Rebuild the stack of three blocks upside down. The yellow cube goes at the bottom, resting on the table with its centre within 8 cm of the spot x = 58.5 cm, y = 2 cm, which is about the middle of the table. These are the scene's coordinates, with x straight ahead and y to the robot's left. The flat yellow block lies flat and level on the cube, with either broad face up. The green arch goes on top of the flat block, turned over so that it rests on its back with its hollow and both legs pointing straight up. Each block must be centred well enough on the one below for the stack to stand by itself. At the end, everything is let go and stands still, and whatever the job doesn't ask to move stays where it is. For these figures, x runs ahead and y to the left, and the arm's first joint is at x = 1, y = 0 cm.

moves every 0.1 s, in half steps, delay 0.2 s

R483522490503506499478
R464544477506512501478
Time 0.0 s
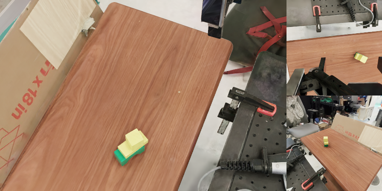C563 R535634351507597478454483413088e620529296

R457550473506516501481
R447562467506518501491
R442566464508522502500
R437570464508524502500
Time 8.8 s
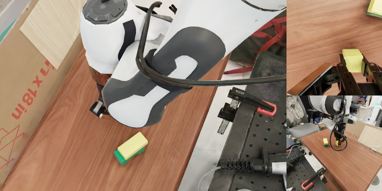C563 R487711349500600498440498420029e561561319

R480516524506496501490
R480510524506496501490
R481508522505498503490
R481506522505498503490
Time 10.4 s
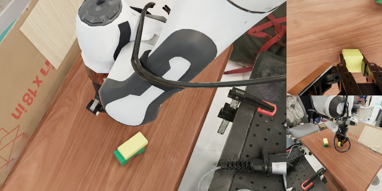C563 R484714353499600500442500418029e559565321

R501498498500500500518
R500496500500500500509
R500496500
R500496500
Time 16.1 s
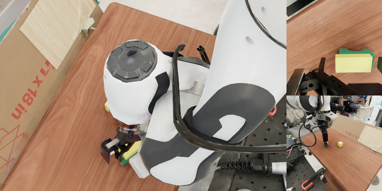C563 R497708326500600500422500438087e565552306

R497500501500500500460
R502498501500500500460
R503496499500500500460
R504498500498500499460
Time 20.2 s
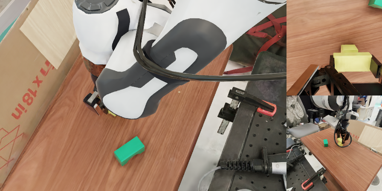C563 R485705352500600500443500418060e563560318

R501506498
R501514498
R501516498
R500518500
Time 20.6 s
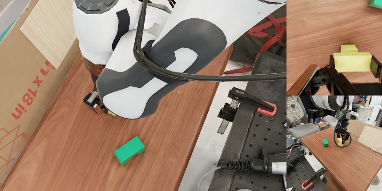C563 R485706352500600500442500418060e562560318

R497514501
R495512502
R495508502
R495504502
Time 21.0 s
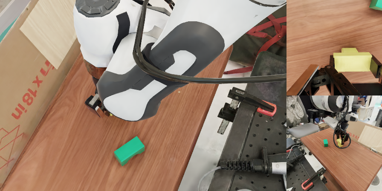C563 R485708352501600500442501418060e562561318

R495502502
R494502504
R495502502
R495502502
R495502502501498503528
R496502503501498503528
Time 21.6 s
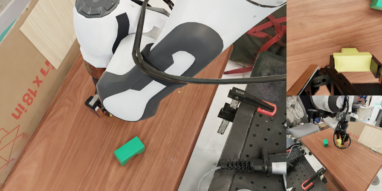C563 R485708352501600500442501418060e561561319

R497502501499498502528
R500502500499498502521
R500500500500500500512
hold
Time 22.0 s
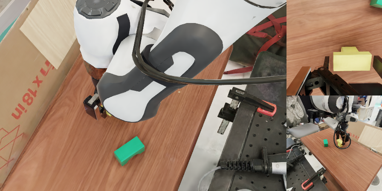C563 R485708352500600500442500418080e561561319

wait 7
R501476494500494496500
R501452487500488491500
R503446475499474479500
R506444463499464469500
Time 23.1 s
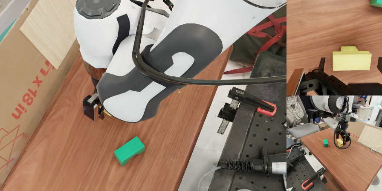C563 R484708352500600500443500418088e561561318

R507454457501458465473
R505466452500456462473
R505478452501456461477
R504486453501456461487
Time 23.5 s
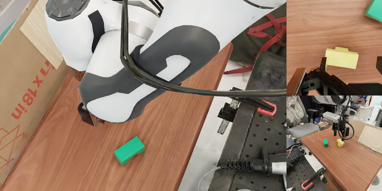C563 R484702347513599501458507410080e561560315

R501496456501456461500
R499502460501456461500
R496504461501456461500
R496504461501456461500
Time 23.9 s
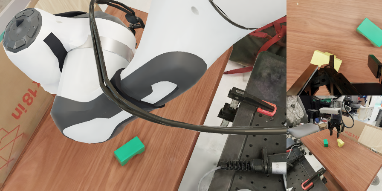C563 R485698338530595507481513403061e557562310

R494504460501456461500
R493502459501454461500
R492502461501454461500
R492502461501456461500
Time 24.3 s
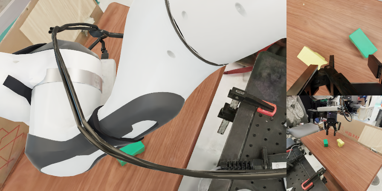C563 R486699332544589514503515401061e552568306

R494504462501456461500
R494506462501456461500
R498514466501458461500
R500518471502460463500
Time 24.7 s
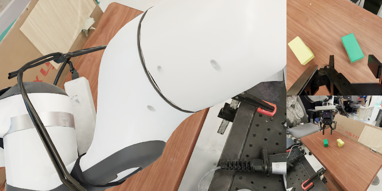C563 R486699324556578528531511406061e546577300

R500516480503468470500
R501516494502476477500
R503512504501484483500
R504510511500488485500
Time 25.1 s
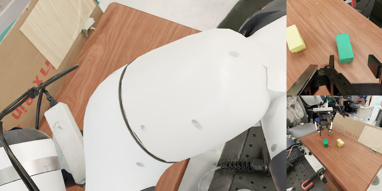C563 R487702319561569540550506414061e543585294

R505508513500490487500
R506506511500488487500
R505508509501488487500
R504504506502492490500
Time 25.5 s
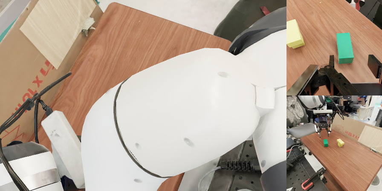C563 R488705319562565544556502417061e541589292

R501498503502494492500
R498494504503496495500
R498490504
R498490504
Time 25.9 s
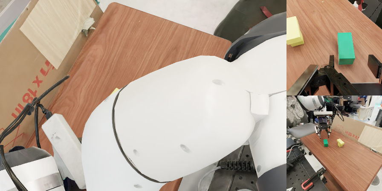C563 R488707320562563546559500419061e541591292

R498490504
R499492502
R499496502
hold
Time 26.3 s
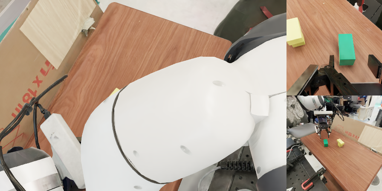C563 R488706320563562547559500420061e541591292

hold
hold
hold
hold
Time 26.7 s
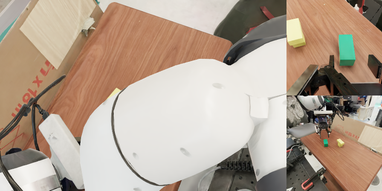C563 R488706320563562547560500420061e541592291

R512510512
R524520524
R530526530
R535530529
R527528522
R522524515
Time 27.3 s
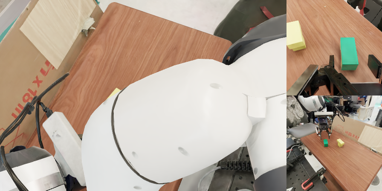C563 R490707322564560548560500420061e541592292

R515516509496500505500
R511512505497500505500
R508508502497500505500
R508506502497500505500
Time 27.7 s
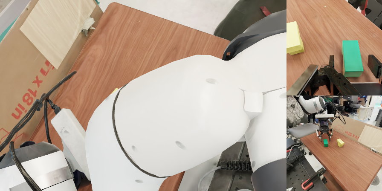C563 R493710325565559548560500420061e541592293

R506506501497500505500
R506506501497500505500
R508502502
R509498500
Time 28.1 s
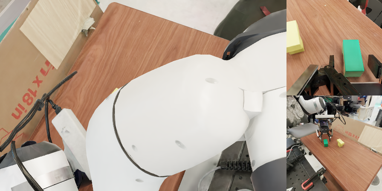C563 R493711325564560547560499420061e541592294

R507494499499502502460
R505494498501502503460
R502496496501502503460
R502500496500502500460
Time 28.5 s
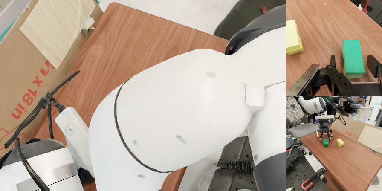C563 R494711326563561547560499420053e541590294

R499502497500500500461
R499504497500500500470
R499504497500500500470
R499504497500500500470
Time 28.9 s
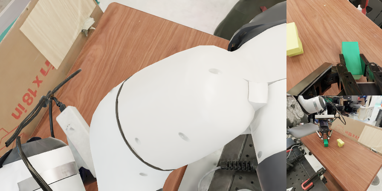C563 R494711326563562547560500420030e541589294

R499504497
R499504497
R499504497
R499504497
R499486497493498506490
R499470497486496511490
R499464497475492521490
R502460501465490528490
R511456505460488530490
R519454507457486531490
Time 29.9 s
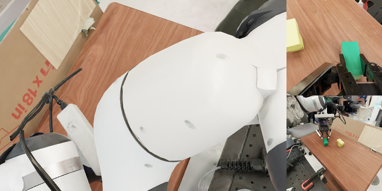C563 R493710325559567545561500420030e543585295

R526454506455486530490
R528456502454486532490
R531460499454486532490
R531462499454484532490
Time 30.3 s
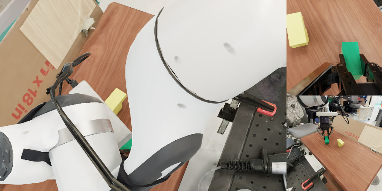C563 R491706326542585532566496425030e552568304

R533464500456484532490
R532466502456484532490
R531470504458484533490
R531472505458484533490
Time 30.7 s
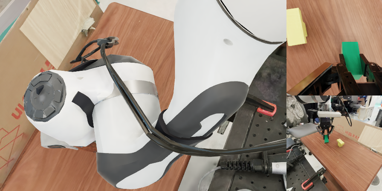C563 R493703325524596514572492431030e562557312

R530478507457484535490
R529482509459484536490
R527486513461484537490
R526490515461484537490
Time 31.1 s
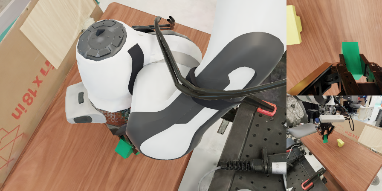C563 R496701325507599493578490438030e572552320

R523494513461484537490
R515502511460484539490
R505512509460486539490
R497518505457486540490
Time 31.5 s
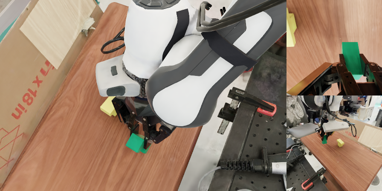C563 R501699326492596473583491445030e583552332

R488526501459488540490
R483530499460488539490
R477530498470492530490
R471528500479496521490
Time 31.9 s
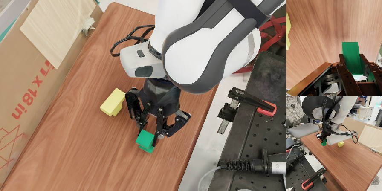C563 R504701327480587455587495452030e594559348

R470522499487498514490
R471516502493496510490
R475510506497496507490
R480508510499496506490
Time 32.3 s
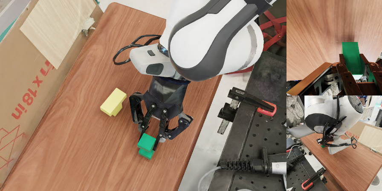C563 R504706326473580446588498453030e599568357

R484506510
R486506511
R486506511
R486506511
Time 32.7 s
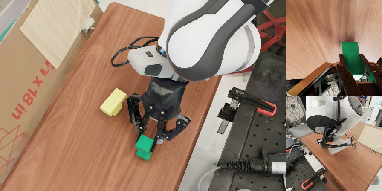C563 R503706326473579445588498453030e599570358

R489506508
R493508506
R498508504498500499532
R502506501498500499532
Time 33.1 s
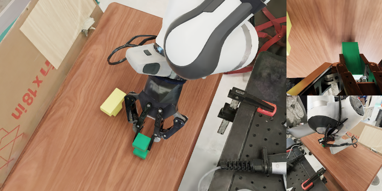C563 R501706327472579445589500454030e599570358

R504502500499500497532
R504500500501500498523
R504498500501500498515
R504498500501500498506
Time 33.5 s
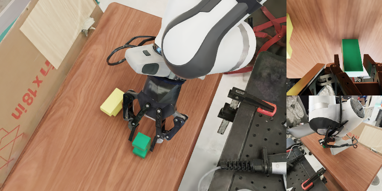C563 R501707327471578445589500454051e598571359

R504498500
R504498500
R504498502
R504498502
R504498502
R504496502
R504496502
R505490504512500493500
R507482508524500487500
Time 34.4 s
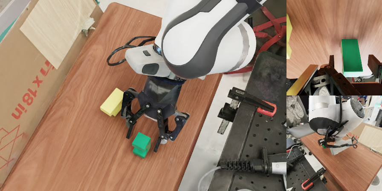C563 R501707327471578445589500454061e598571358

R507478508538500480500
R510476507549500476500
R508474506557500473500
R511474505558500474500
